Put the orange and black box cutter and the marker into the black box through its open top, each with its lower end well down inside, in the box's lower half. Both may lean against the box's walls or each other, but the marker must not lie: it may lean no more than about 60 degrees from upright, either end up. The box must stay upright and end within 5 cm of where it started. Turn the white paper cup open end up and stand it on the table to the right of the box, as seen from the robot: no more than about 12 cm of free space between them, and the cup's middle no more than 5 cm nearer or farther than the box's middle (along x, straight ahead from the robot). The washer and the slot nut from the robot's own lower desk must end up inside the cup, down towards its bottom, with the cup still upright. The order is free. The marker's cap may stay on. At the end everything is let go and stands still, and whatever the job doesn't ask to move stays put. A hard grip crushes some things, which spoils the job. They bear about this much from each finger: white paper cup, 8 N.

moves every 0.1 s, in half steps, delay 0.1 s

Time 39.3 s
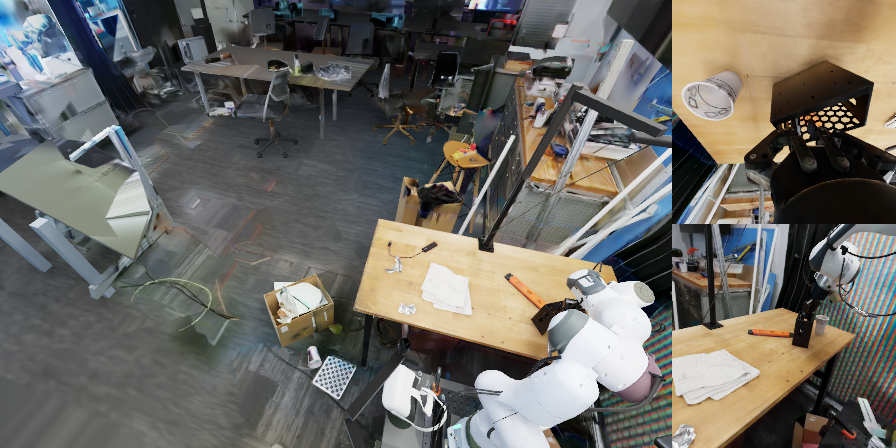C546 R739794409501594535403493522026e652683320

R496436481
R478408469496498502493
R461406465494498506493
R441420466491496511495
R429430466488494514500
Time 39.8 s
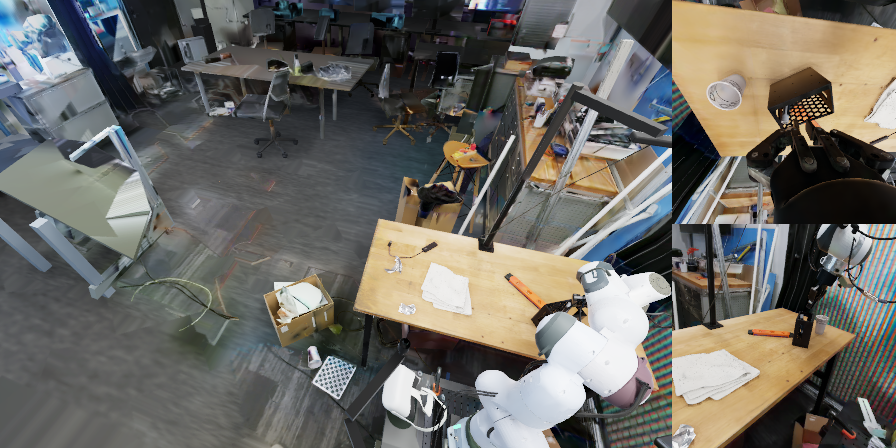C546 R734776403499595532402492520019e641680317

R422436466486494515500
R422436466487494513500
R421436463485494512500
R420436465485494509500
R420436465483494508500
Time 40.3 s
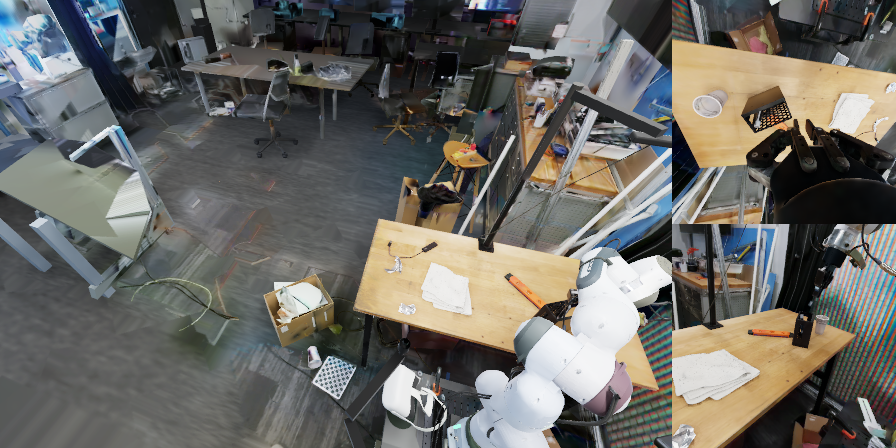C546 R713758394486597521403482515019e625677313

R420436465483494508500
R423436464483494508500
R425436465484494506500
R428442467485496505500
R433448471488496504500
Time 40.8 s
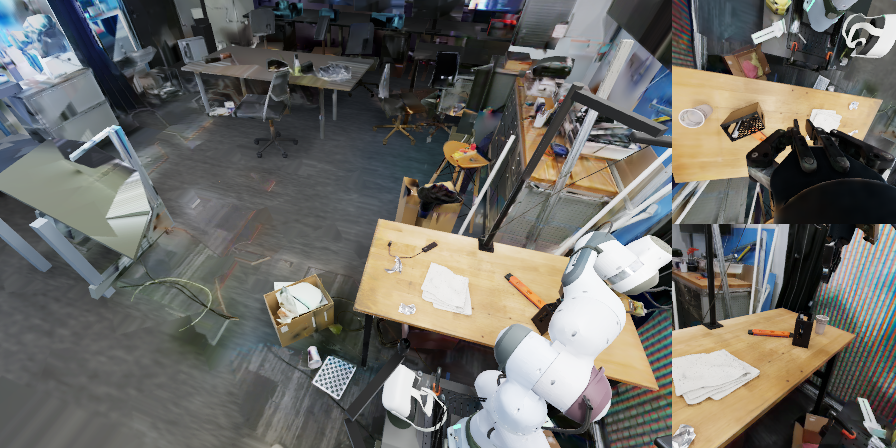C546 R693742386478597506403478512019e614678309

R466474483492498502500
R494494494
R507506500
R504502501
hold
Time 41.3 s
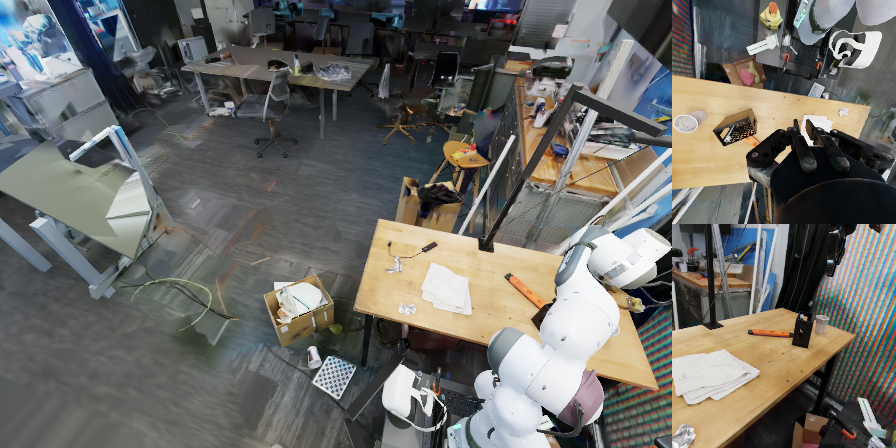C546 R686737383477597501403477512019e610678308

hold
hold
R494514506e503500499
R479548522493500503500e510498499
R453598543487498506500e521496501
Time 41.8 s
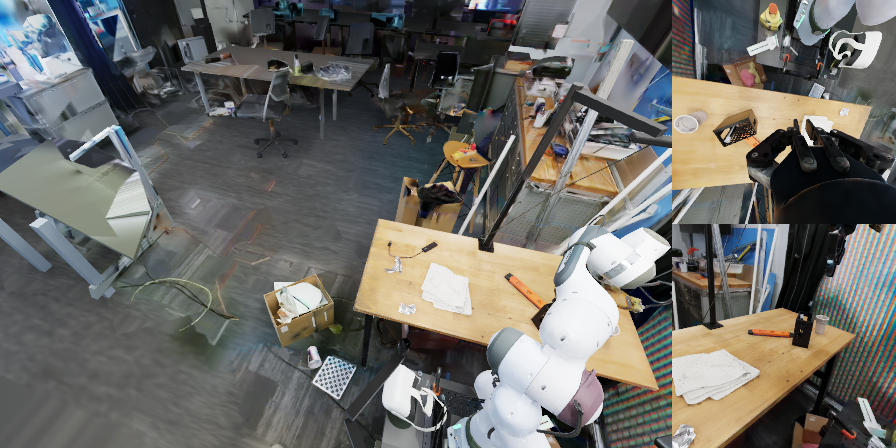C546 R685738383477597500403477512019e610678308

R423644555480496506500e530496505
R393676550476496504500e533496507
R362696532472494499500e531498511
R337708501468490494500e530498520
R324708466469486489500e527500528
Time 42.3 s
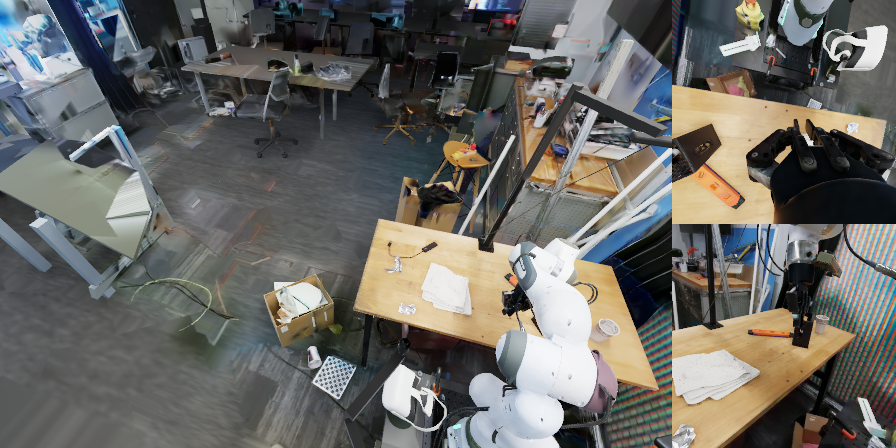C546 R657780393474594477404476513019e617678311

R327696428471484486500e520502535
R343674393473484482500e512504537
R369648371477482480500e505506539
R400620368484480480500e499506535
R432590377488482482500e495506530
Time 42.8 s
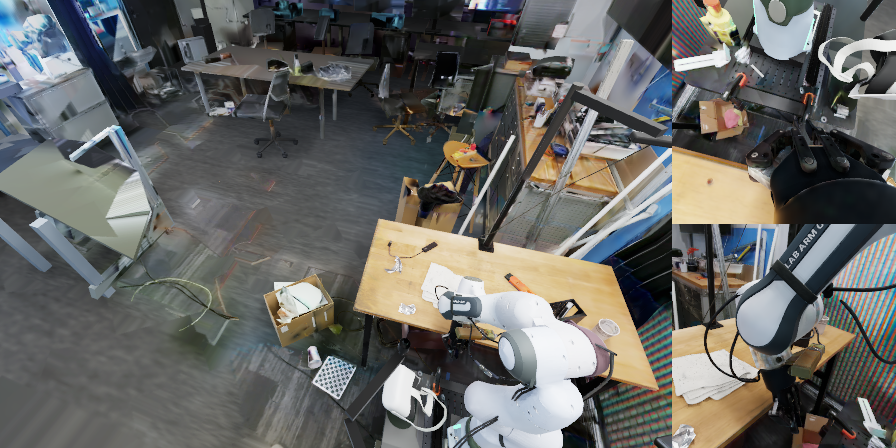C546 R616825367493586450400492501019e621679320

R459562402492488487500e495506523
R481532445495494492500e497504515
R495512482e499502504
hold
hold
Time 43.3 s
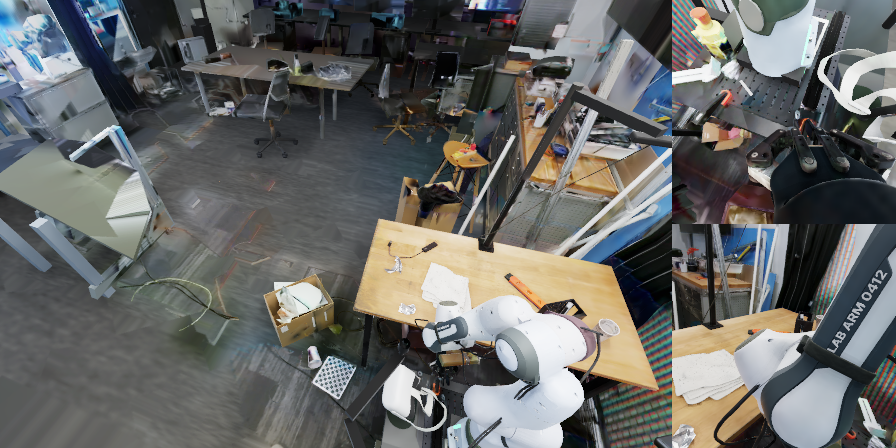C546 R608836349504583445400500493019e620680325

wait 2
R499520490502504501500
R499538476500506500500
R500550467
R502542475
R501530484502502501500
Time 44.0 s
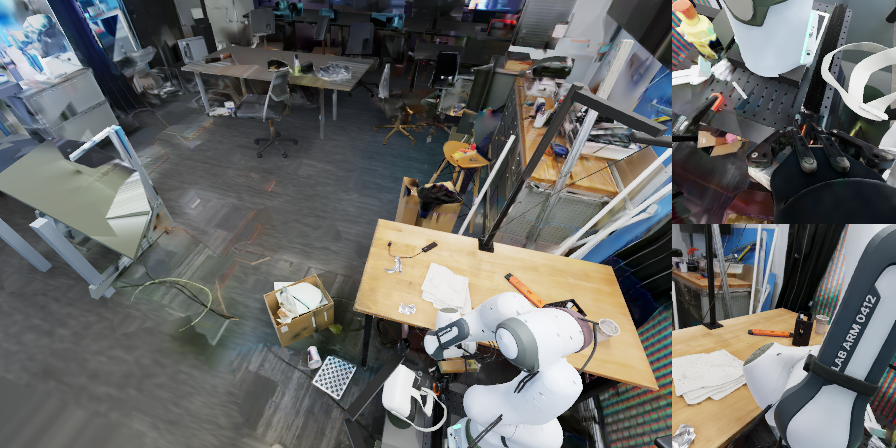C546 R608843345503583445400500495019e623682331

R502516489
R501514491
R501514491
R499518487
R500516488
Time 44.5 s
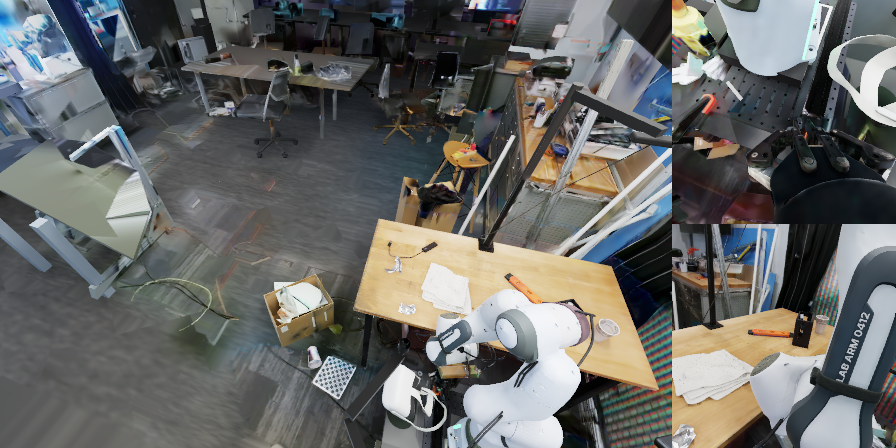C546 R608848342502584445400500496019e626684337

R501514491
R501510496
R501506496
R501504496
R501504496
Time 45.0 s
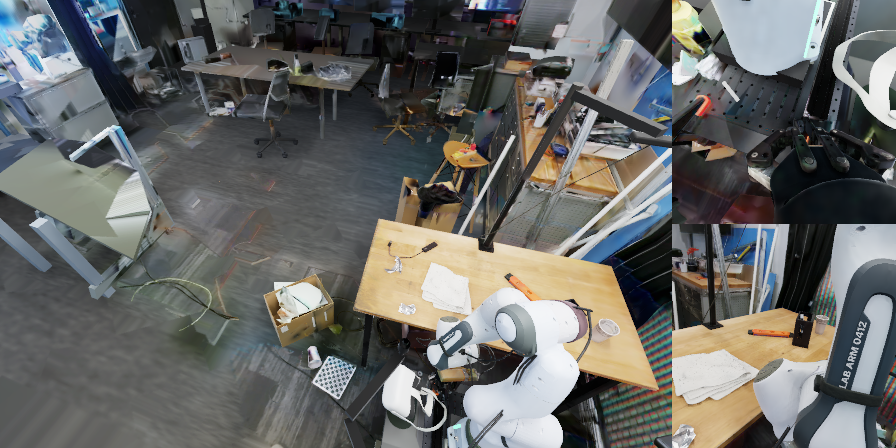C546 R608850340502584445400500496019e628685340

R501506498
R500506500
R500506500
R500500500
hold
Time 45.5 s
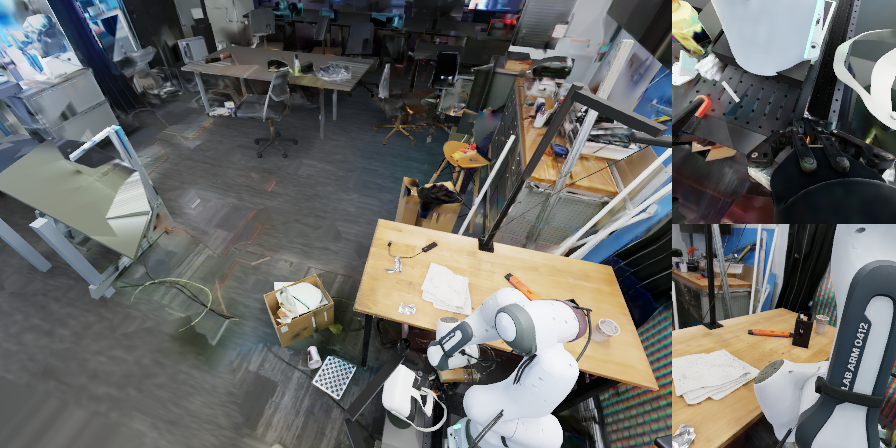C546 R609851340502584445400500496019e628685340

hold
hold
R501500498500500500481
R501500498500500500481
R500500500500500500485
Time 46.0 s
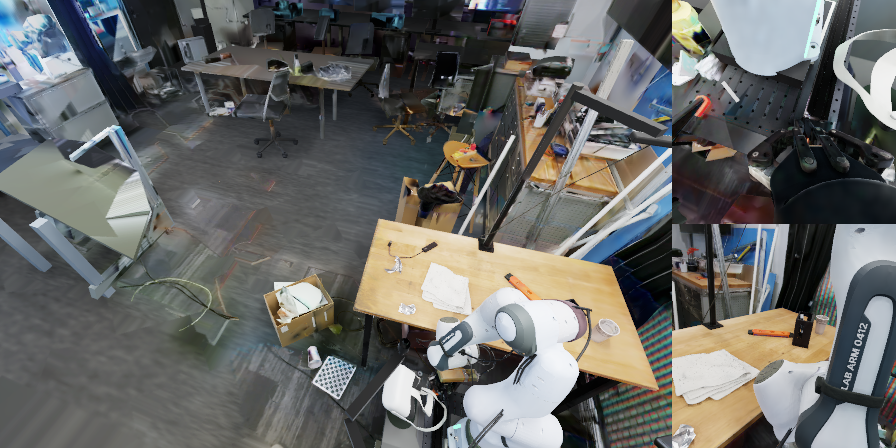C546 R608851340502584445400500496013e628685340

R502500501500500500491
R500500500500500500491
R500500500500500500491
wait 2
R500480512
R499462523
R500452529
R498458525
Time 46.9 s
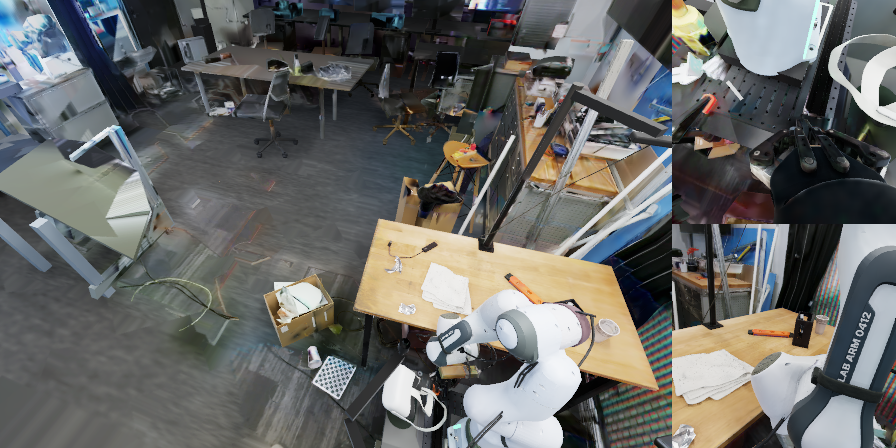C546 R609846343502584446400500496010e625683335

R496466521
R497462522
R498454525
R497448529
R498458525
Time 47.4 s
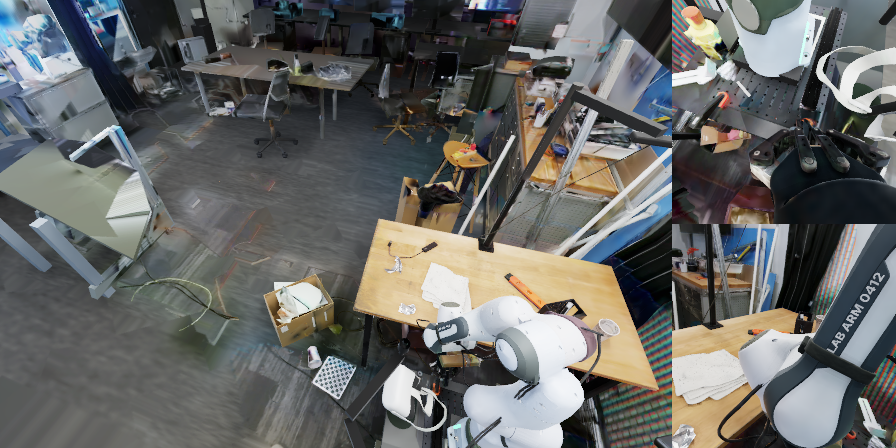C546 R608836350502584446400500496010e620679323

R497470515
R498464513
R497446522
R497434522
R497442515
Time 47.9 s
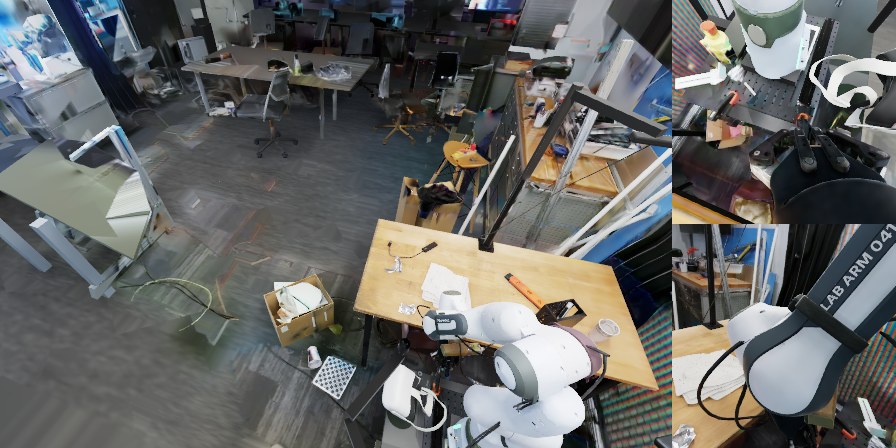C546 R608824355502584446400500496010e615678313

R501454510
R499458509
R498432511
R500406512
R500394512
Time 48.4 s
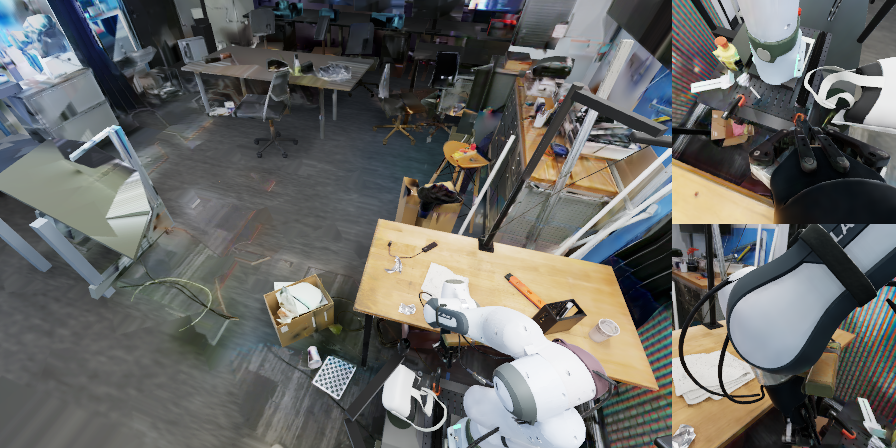C546 R608810359502584446400500496010e611678303

R498408506
R499454502
R500486500
R501504498
hold
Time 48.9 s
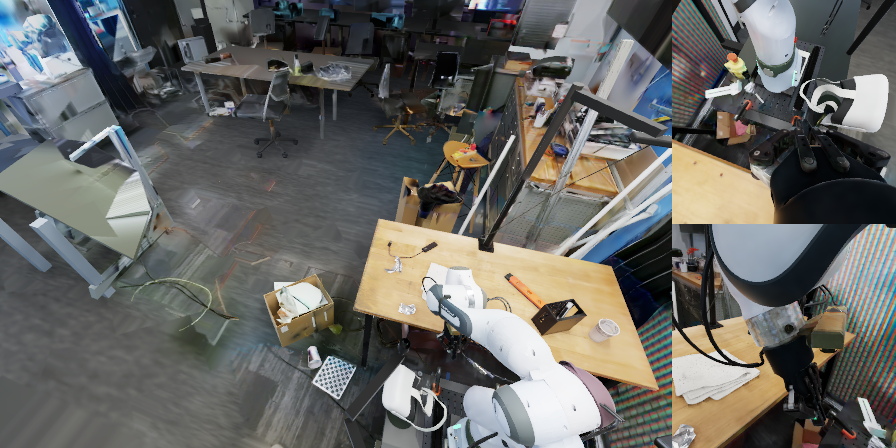C546 R608795360502584445400500496010e608679292

hold
R503496509500502500491e503498507
R509488537504510501491e510496521
R524476580511524502491e521492545
R548466620513536502491e533490567
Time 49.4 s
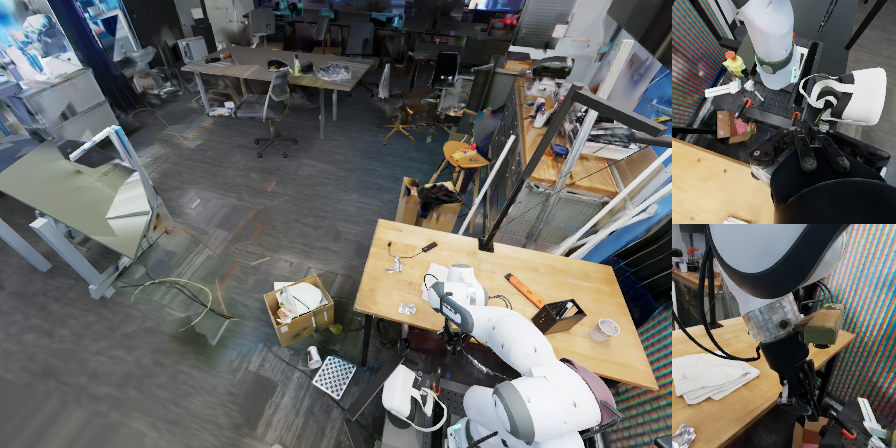C546 R609794365499586448400500502010e610679296

R581458646516544501491e547490586
R618456663518554498491e561494593
R666454663519564496491e574502591
R717458651519570493491e588510591
R765466625518574488491e601520583
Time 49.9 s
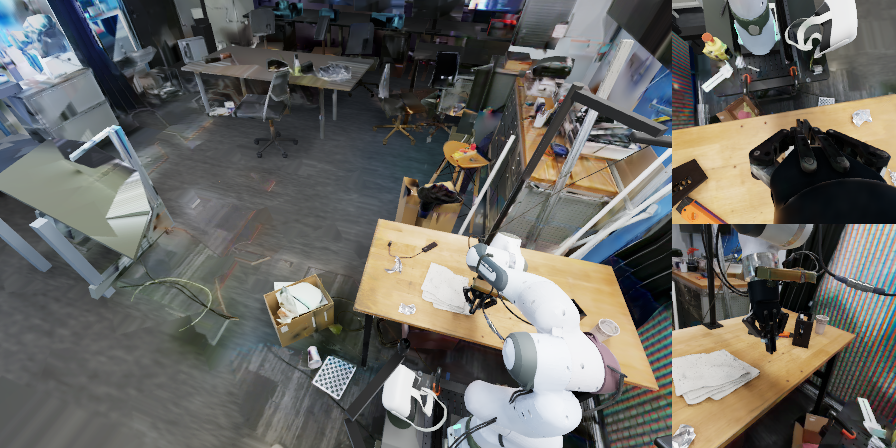C546 R640783404479593470414497550010e625678315

R800474586515578484491e609528571
R819482539512578482491e611538556
R826490491510578480491e617544541
R810498450504572479491e610550529
R773502423500566478491e596550517
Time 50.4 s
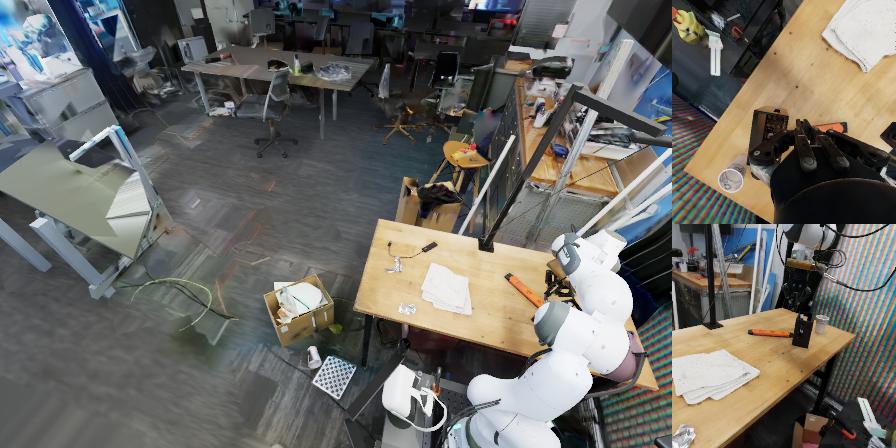C546 R722779414484599497470498595010e652686330

R735500403499558480491e584546507
R689502401499546483491e568540499
R632502422499532487491e550532497
R573498457498518492491e529520500
R525496488499506497491e512508500
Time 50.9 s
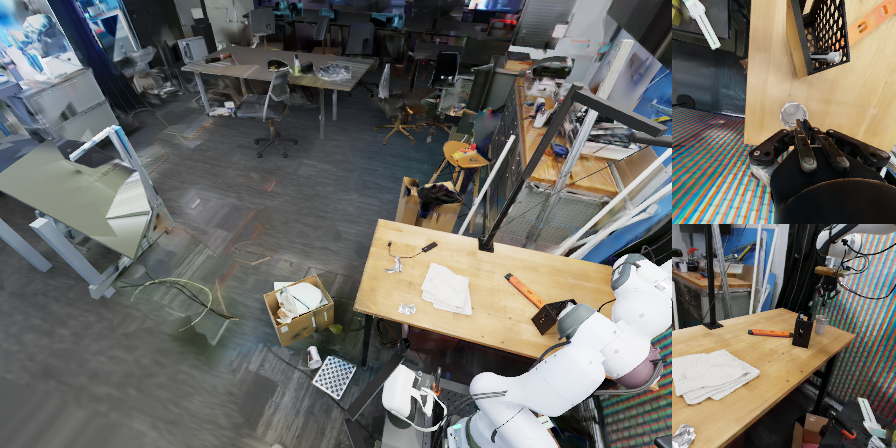C546 R773780392499600500513500599010e670696331

hold
hold
hold
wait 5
R500526500
R500550500
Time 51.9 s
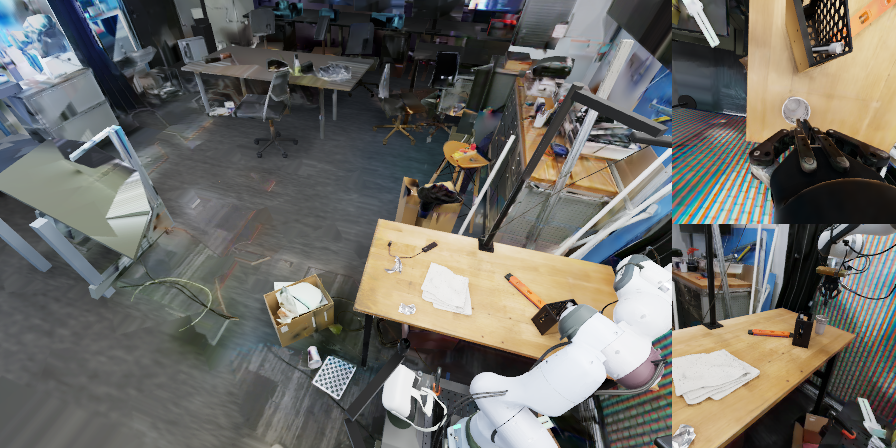C546 R774780391499600500515500599009e672697331

R503570499
R503568499
R502536501
R502532501
R502534501
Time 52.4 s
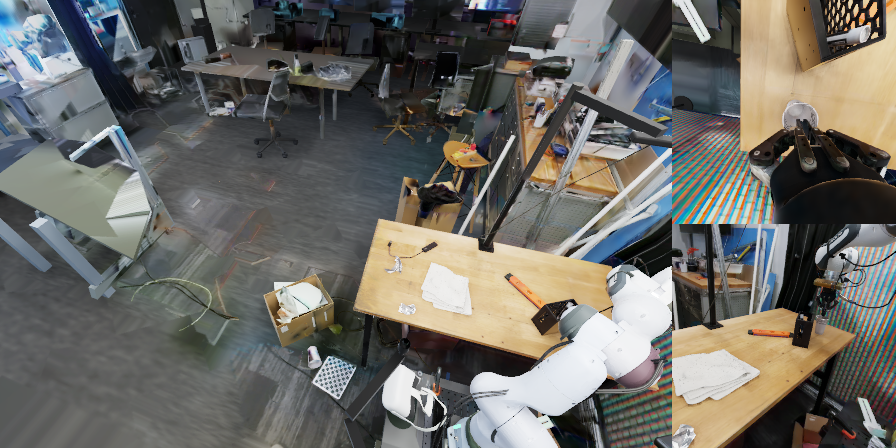C546 R774794391499600500515500599009e673699332

R503544499
R503528502
R502516501
R500516500
R500522500
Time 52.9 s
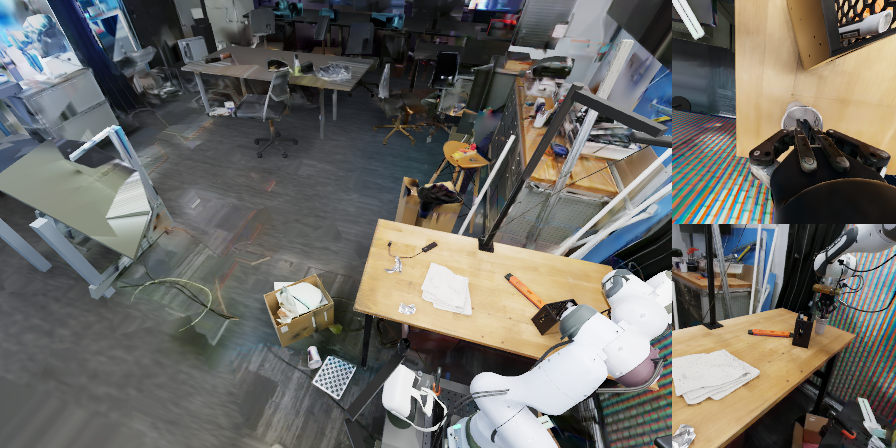C546 R774801391499600500515500599009e675701333

R502520501
R502514501
R502516501
R503518499
R503514499
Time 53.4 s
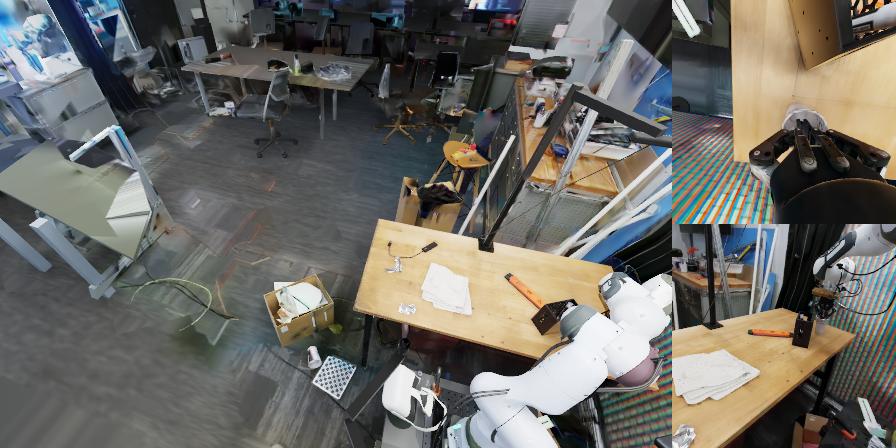C546 R774805391499600500514500599009e676702333

R502506501
hold
hold
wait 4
R501500498500500500514
R501500498500500500508
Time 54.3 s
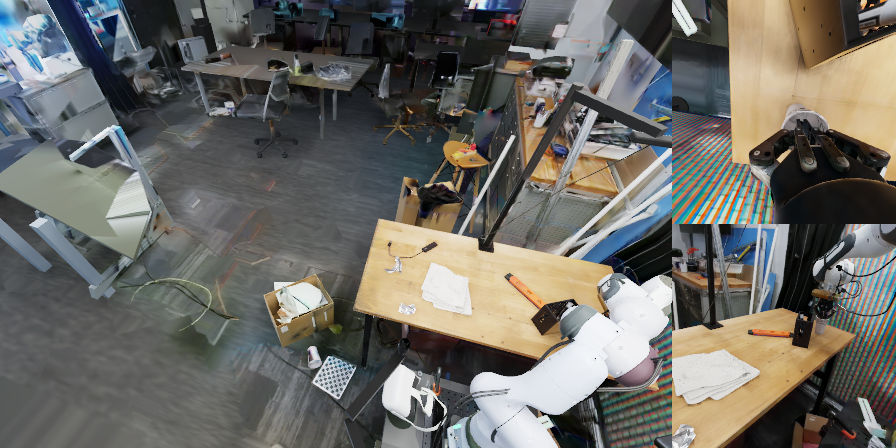C546 R774806391499600500515500599009e676702333

R500500500500500500508
hold
R500468500
R501436498
R498406499
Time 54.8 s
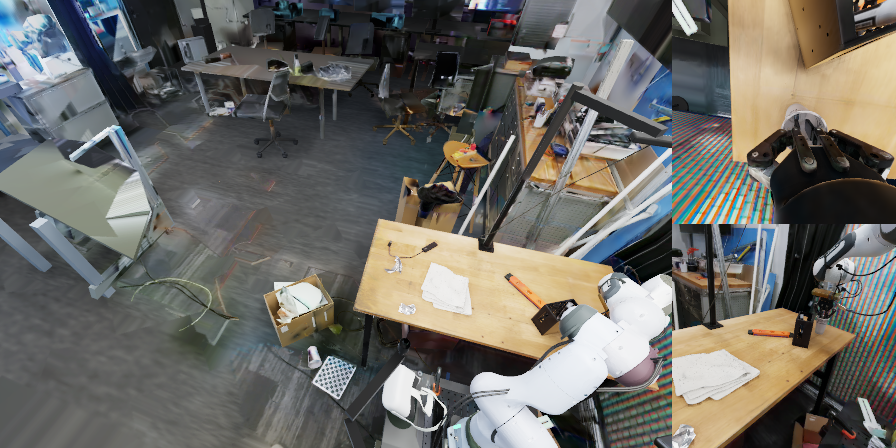C546 R775803391500600500515500599017e675701333

R496406499
R497438501499500502514
R498464499499500502514
R500462500499500502511
R500442500
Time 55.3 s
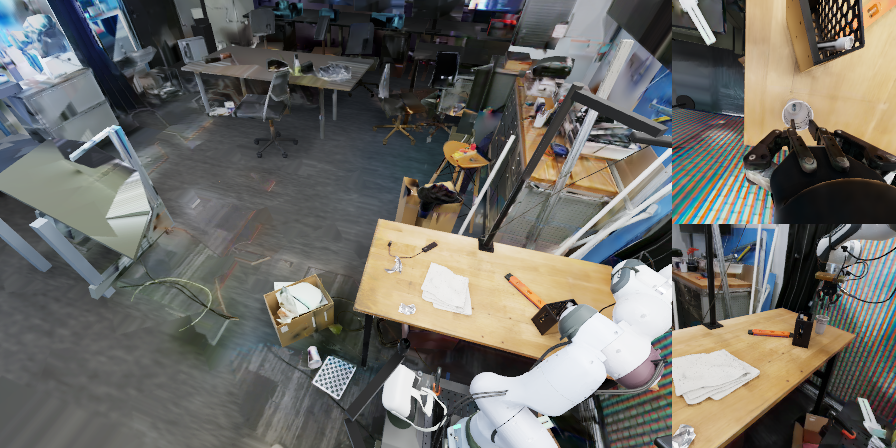C546 R774785391500600500515500599031e672698331

R498420499
R498418499
R500454500
R500486500
R500508500
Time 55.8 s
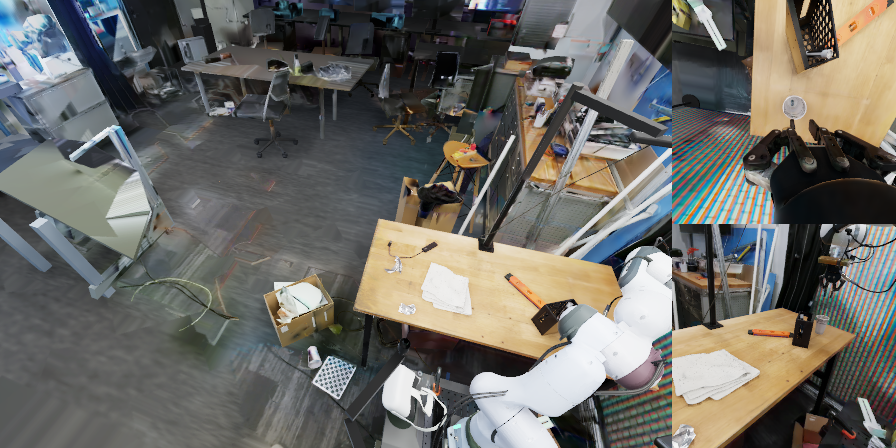C546 R774769391499600500515500599031e671697331

hold
hold
R483504515500496500500e493496503
R436520558501482506500e481492511
R365540615500466512500e463486524
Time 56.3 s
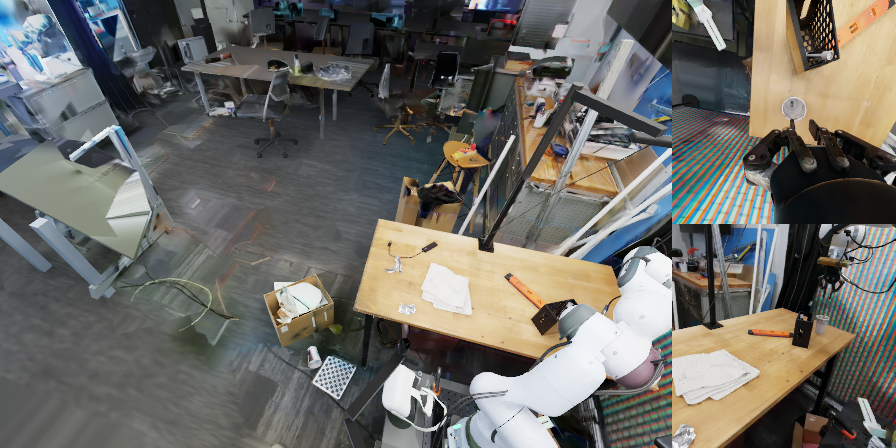C546 R772771393498600500511500599031e669696332

R295558653496452517500e448480533
R232570657494438520500e433476533
R177576635491428521500e418472527
R302544569495458511500e447480511
R280544540494454513500e443480506
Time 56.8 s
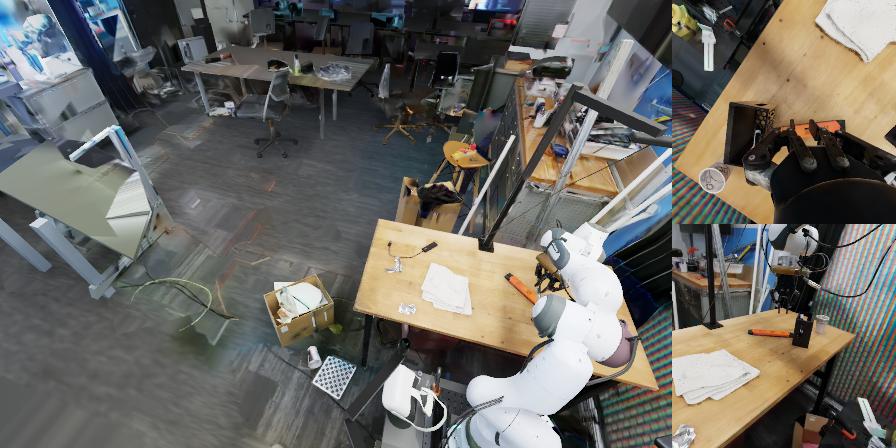C546 R709787429485598490461504592031e655691339

R208560507489428521500e431478503
R244554512488450511500e435482505
R262546473490450501500e429478492
R264548408485430516500e438480481
R285552426486450507500e444486490
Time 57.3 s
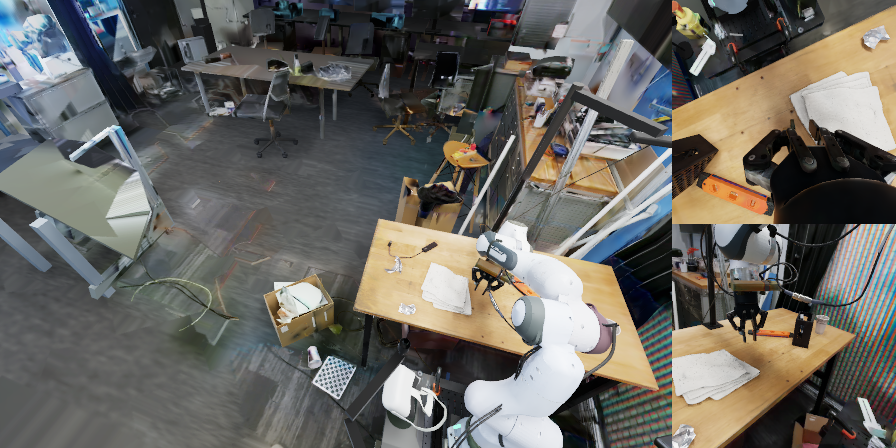C546 R647799428482594470419503559031e639687339

R312542408491454499500e437482476
R354536366483440508500e452484471
R305560320477432502500e435486467
R354544340487444494500e439484458
R437524385488464500500e467488466
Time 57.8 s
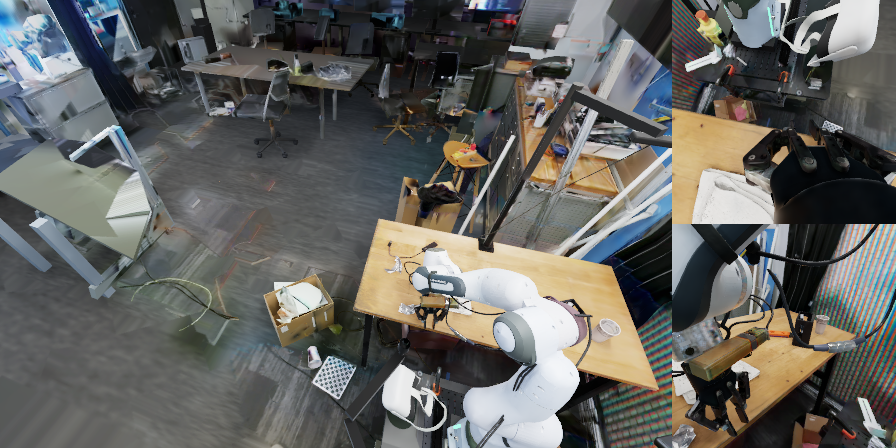C546 R594812393504587451400508506031e623683334

R475518436492480502500e487496487
R488508475497492501500e496498495
hold
R502498504
hold
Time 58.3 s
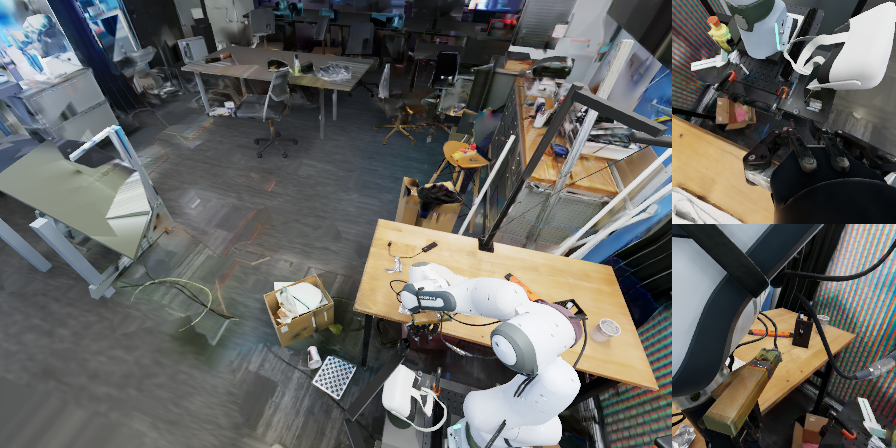C546 R589815381510585449401508492031e619681330

hold
hold
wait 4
R500522488503500502500
R501542477507500504500
R502560468511500505500
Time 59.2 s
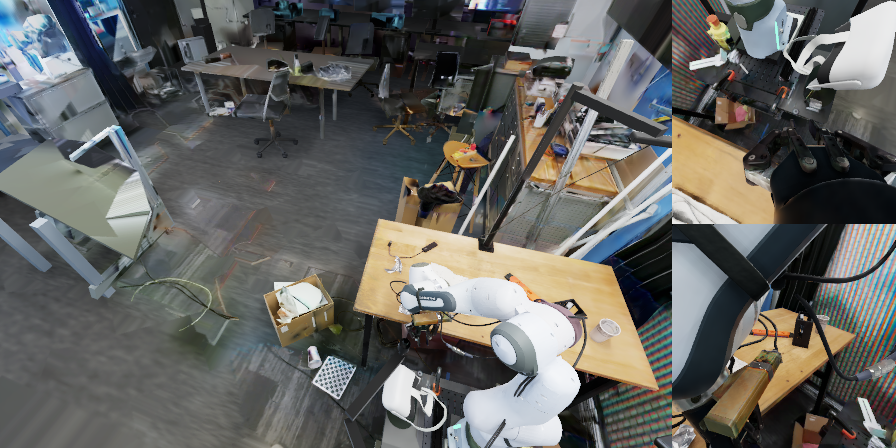C546 R588817380510585449401507492031e619682330

R502556468511500505500
R501552472510500507500
R500554474510500507500
R500542481510500507500
R500530486507500504500
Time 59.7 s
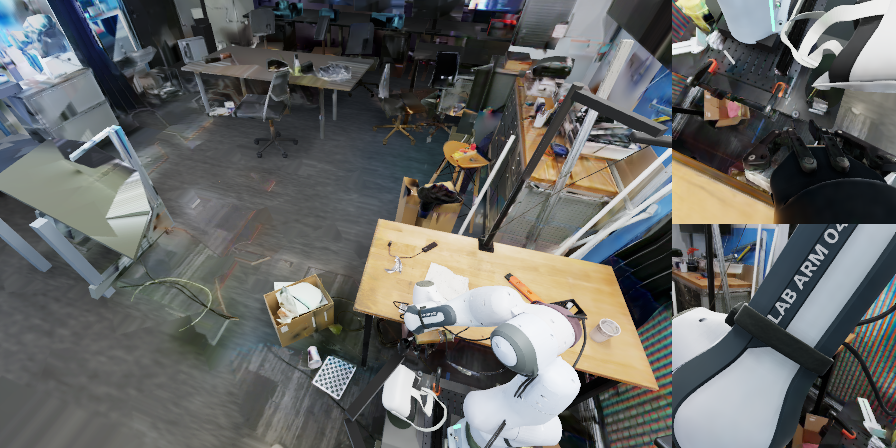C546 R589831372506590456400503492031e619681330

R500530488507502504500
R502536487508500503500
R501540484508500503500
R501520491
R502514494
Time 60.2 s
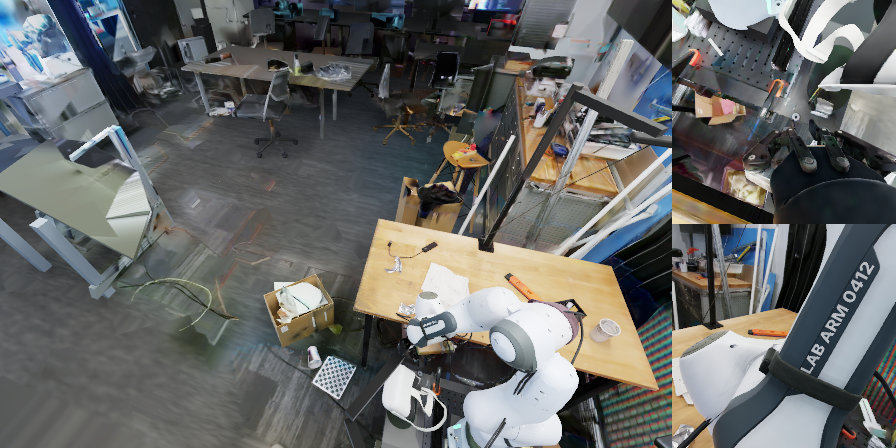C546 R589839369503592461400500493031e619682333

R502516494
R503520492
R503518495
R502514497
R501514496
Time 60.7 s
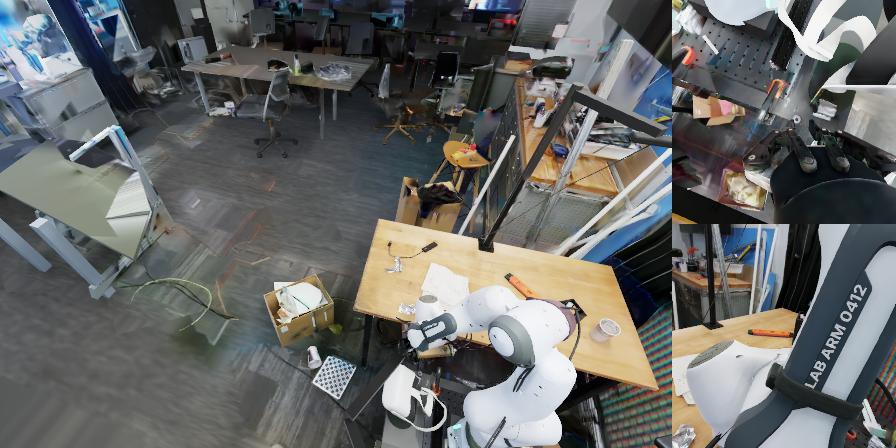C546 R589843367503592461400500493031e620684336

R502516494
R502512497
R503506499
hold
hold
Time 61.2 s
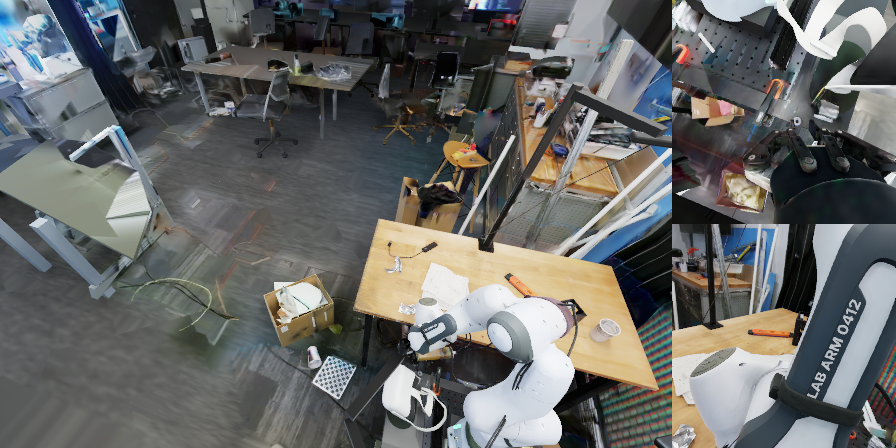C546 R589845366503592461400500493031e620685339

hold
R503516495
R505528489
R504534486
R503528492
R502518497
R499516494
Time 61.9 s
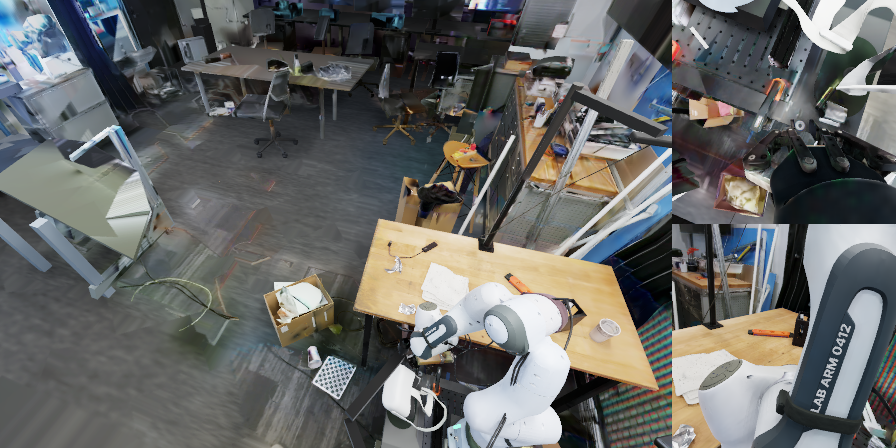C546 R590851364503592462400501493031e621687344

R502516494
R502516494
R501512496
R499506497
R501504498
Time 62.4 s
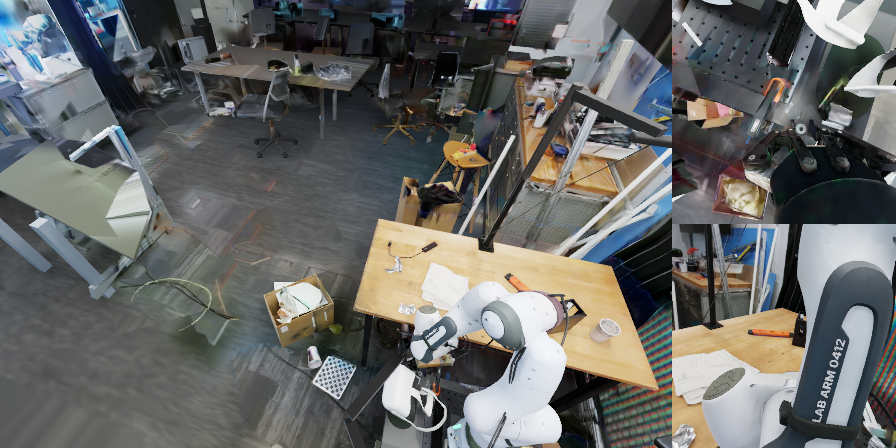C546 R590854363503592462400501493031e621689347

R501504498
R501506498
R500506500
R500504500502500501469
R500504500502500501469
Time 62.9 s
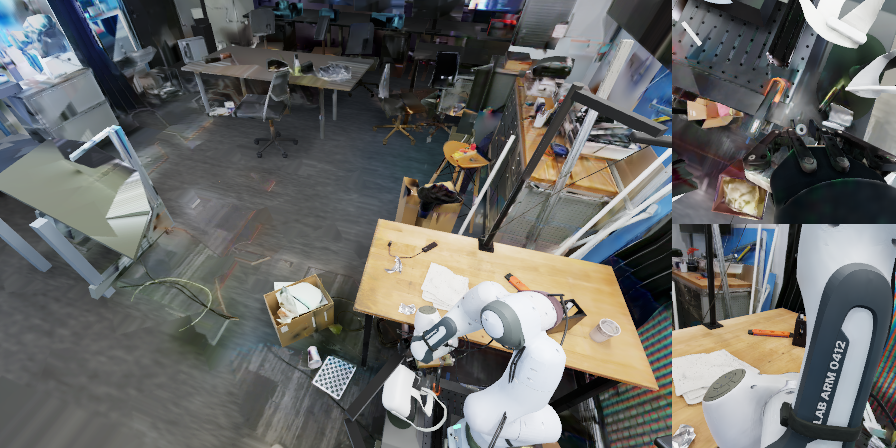C546 R590854363504592462400501492030e621690348

R501506498502502501472
R506506499499502502477
R506506499499502502477
R506506499499500502477
R500500500
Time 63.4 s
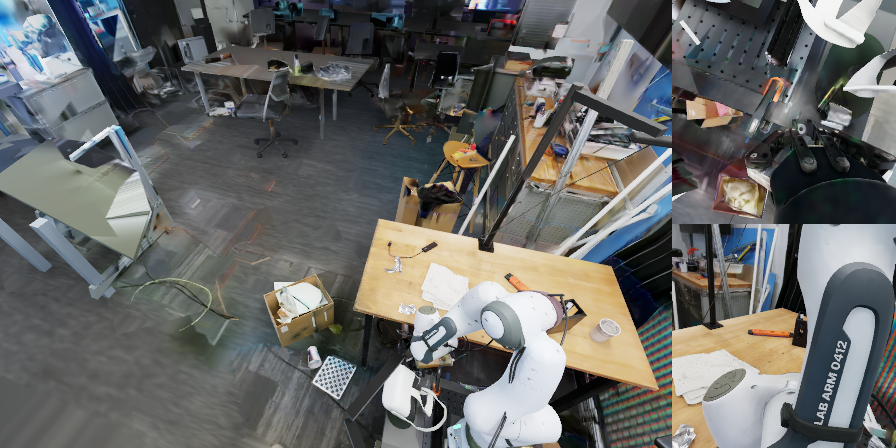C546 R590854363503593462400500493023e621689347

hold
hold
hold
hold
hold
hold
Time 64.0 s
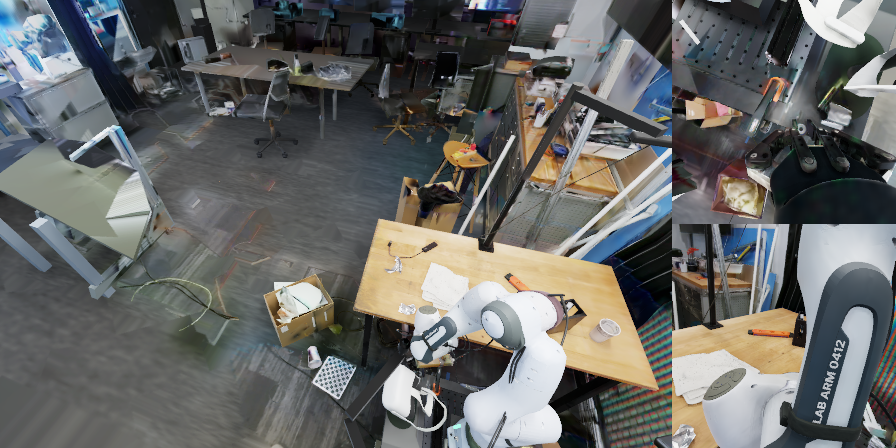C546 R590854363503593462400500493023e621689347

R500480507
R499458516
R501446520
R500454514
R497462512
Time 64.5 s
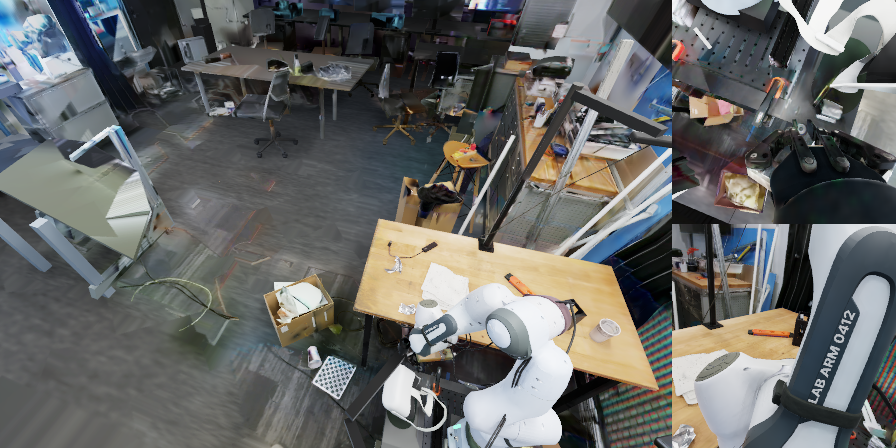C546 R589847366503593462400500492023e620685340

R499460516499500497490
R500448519496500495490
R500444519493500496490
R499454516494500498490
R501468510
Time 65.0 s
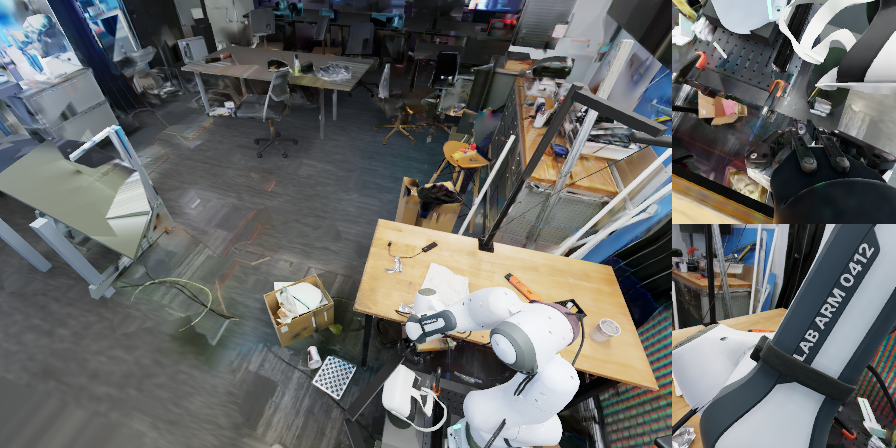C546 R589835371505591459400502493023e619682331

R501462510495500497490
R499444516493500496490
R497434519493500496490
R500440512495500497490
R501452506
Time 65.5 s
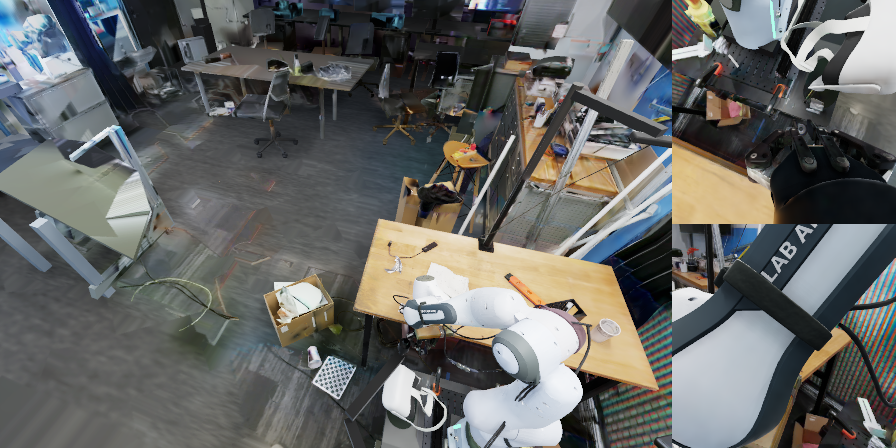C546 R588823375507589455400504492023e617680325

R500456507497500498490
R500434507
R501408510495500497490
R501394510
R500406507
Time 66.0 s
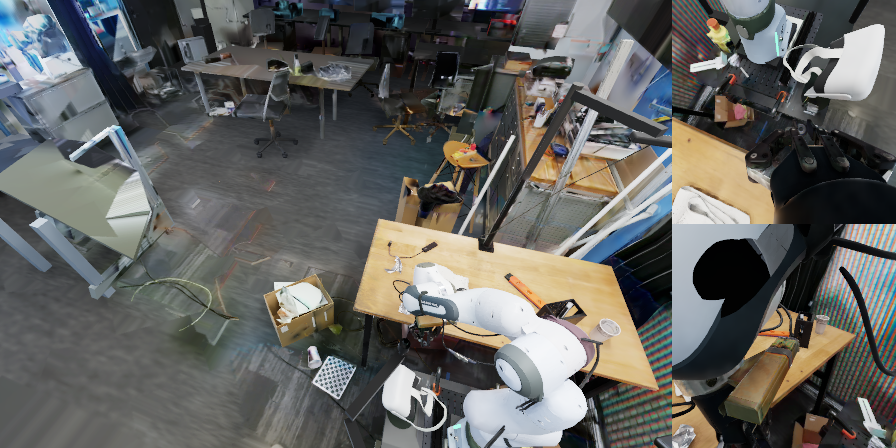C546 R588805377509587452400505492023e616678316

R501456503
R503488499
R501508498
R502504501
hold
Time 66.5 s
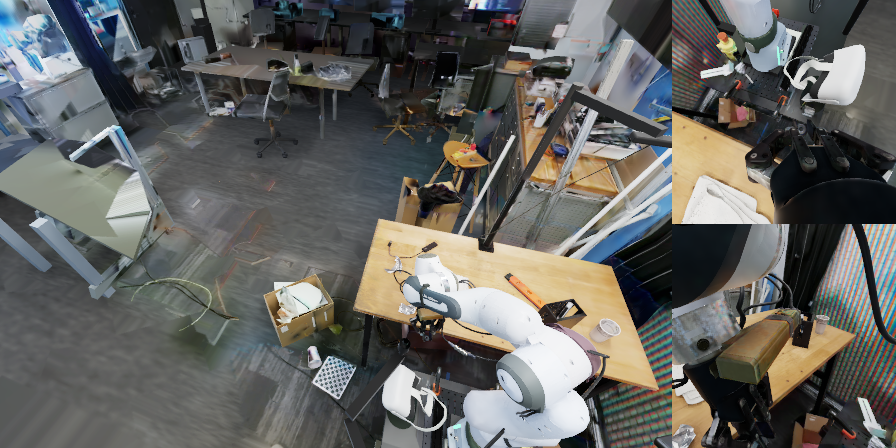C546 R588796377509587451400505492023e615678312

R509496515501506498490e503500507
R528488556506520499490e512502525
R563476615511540502490e527504551
R613466663517560504490e546508573
R677462685519574500490e564514580
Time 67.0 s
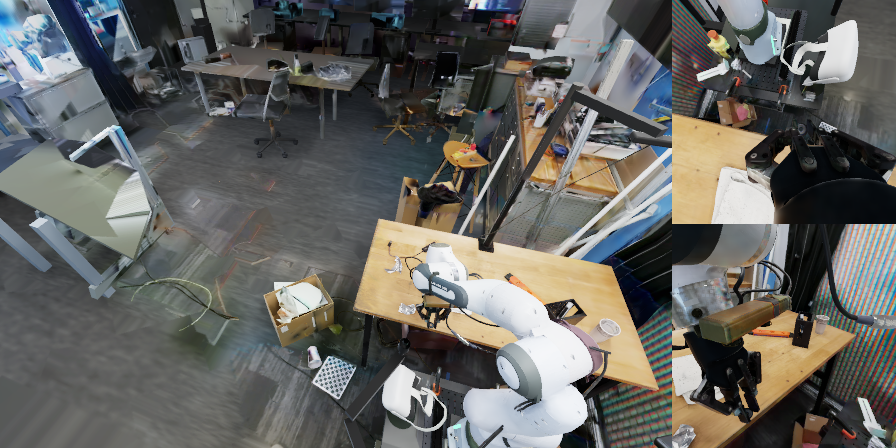C546 R597793394498590457401505515023e619679317

R747460681519586496490e580520579
R817460655518596490490e598528574
R704478579510556495490e566520541
R739480547509562489490e576524530
R830476515511590479490e592532524
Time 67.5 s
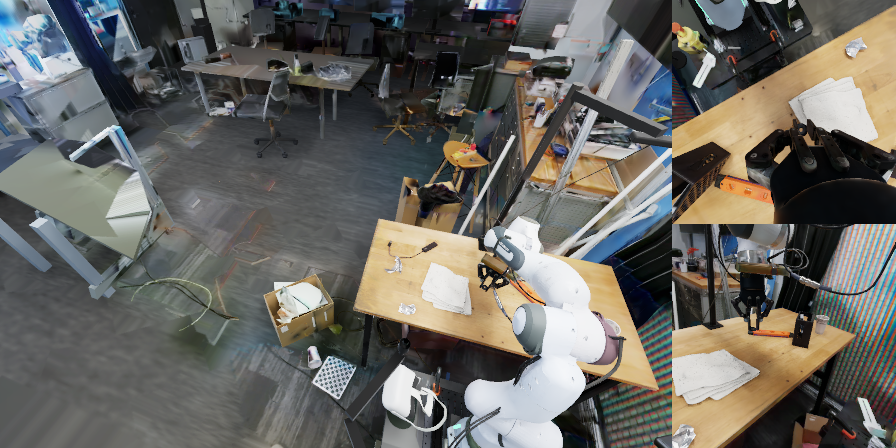C546 R658784429480596481435502576023e639684333

R773482495509560489490e579528518
R755498450504554493490e582534513
R762484428501576477490e573534505
R740478411503552485490e567526493
R703498387502542494490e571532489
